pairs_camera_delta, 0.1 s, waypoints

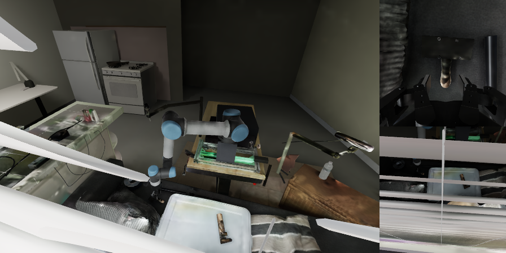R -254 542 1436, 1 82 57, 36 -54 77, 44. Camera 990, 0 -85 -53

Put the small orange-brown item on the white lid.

position x=+1 y=+7 z=+6 rotation rx=+0.3 ry=+0.2 rz=+0.1 grip=-1
